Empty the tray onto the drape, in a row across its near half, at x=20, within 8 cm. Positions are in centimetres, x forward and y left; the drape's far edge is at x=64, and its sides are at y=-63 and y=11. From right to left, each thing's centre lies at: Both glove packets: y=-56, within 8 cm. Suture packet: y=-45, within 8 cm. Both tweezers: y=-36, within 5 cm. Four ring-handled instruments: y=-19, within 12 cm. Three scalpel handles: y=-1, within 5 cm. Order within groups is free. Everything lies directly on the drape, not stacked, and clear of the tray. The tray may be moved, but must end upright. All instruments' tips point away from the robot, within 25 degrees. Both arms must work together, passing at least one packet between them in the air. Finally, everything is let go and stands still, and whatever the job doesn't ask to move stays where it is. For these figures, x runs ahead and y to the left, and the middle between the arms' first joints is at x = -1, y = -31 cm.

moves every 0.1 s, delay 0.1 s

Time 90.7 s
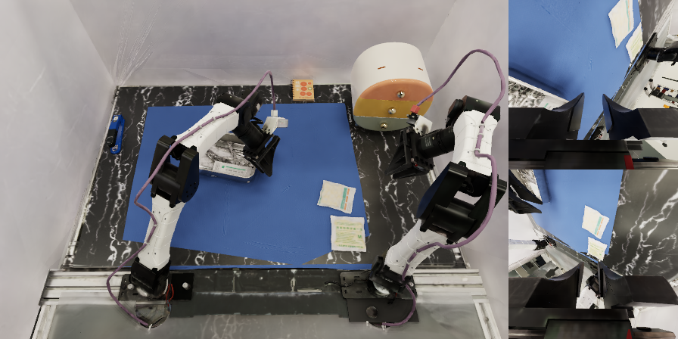C559 R589693363445582514583555503031 L502713380558577473541443429036

L429491534533544497500
L431495542536543496500
L433497549539543495500
L442499550538540494500
L450501548537538494500
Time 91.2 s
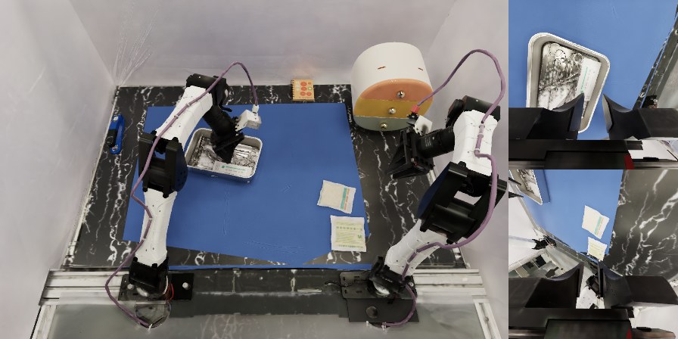C559 R589693363445582514583555503031 L473713393547585476498474403036

L474508532523527495500
L495516517511518496500
L510516510505509496500
L516521505502504496500
L516520504501501496500
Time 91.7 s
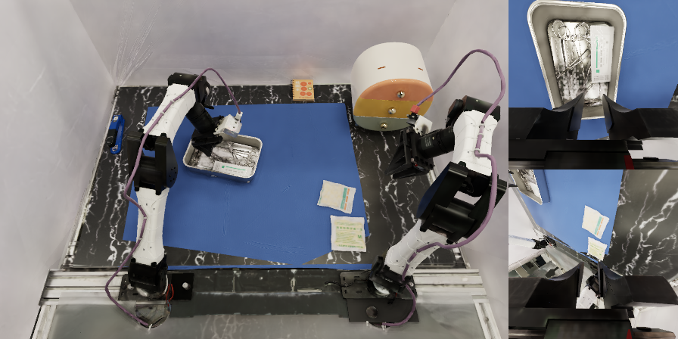C559 R589693363445582514583555503031 L464717397543588477474487404036

L514515507501500496500
L513506512504499496500
L511503512504498496500
L511503512504498496500
L511503511503498496500
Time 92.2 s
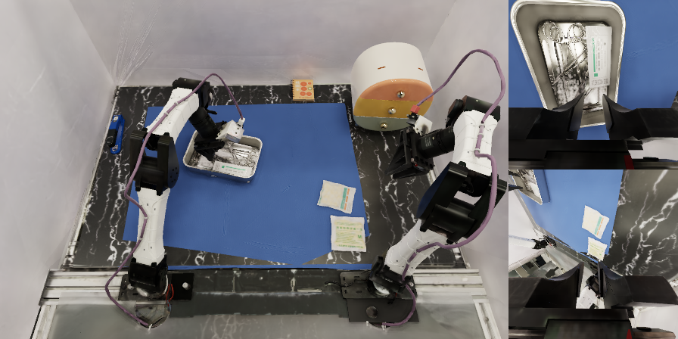C559 R589693363445582514583555503031 L465720397542588476473487405036

L510502509502498496500
L509502506501498496500
L507501504500498496500
L506499503500498497500
L504498501499498498500
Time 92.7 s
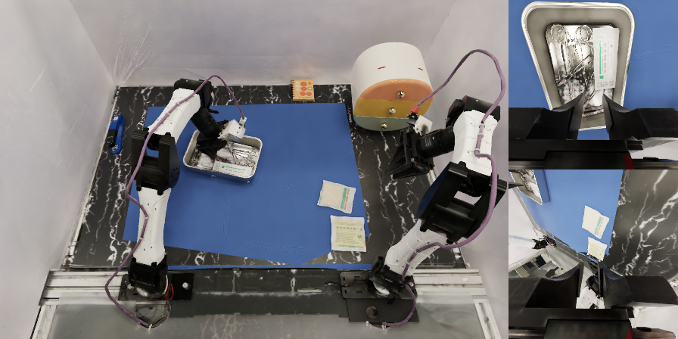C559 R589693363445582514583555503031 L467722399544587478473490404036

L502498500
L501497500
L500497500
L500498500
L499498499
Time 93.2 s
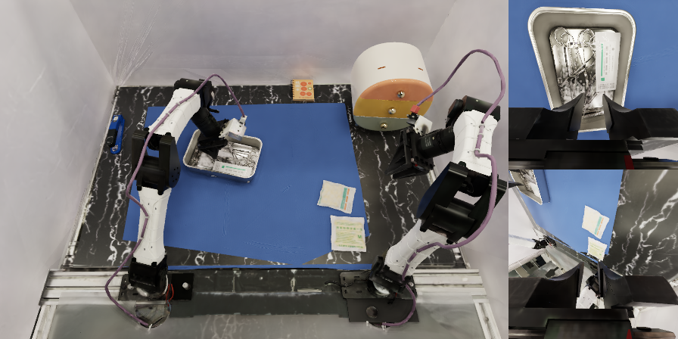C559 R589693363445582514583555503031 L468721399546586479474490404036

L499500497
L499500497
L499501497
L499501497
L499501498
hold
